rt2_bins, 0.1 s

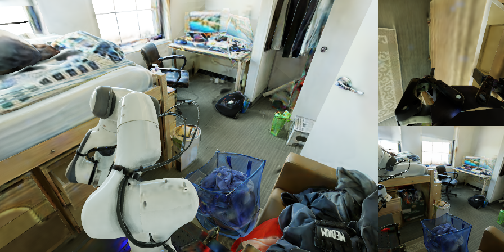R 161 606 675, 2 57 -82, -1 82 57, 89. Camera -141 -230 1526, 66 47 -59, 58 -81 0

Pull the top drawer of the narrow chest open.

0 128 122 128 125 129 128 1
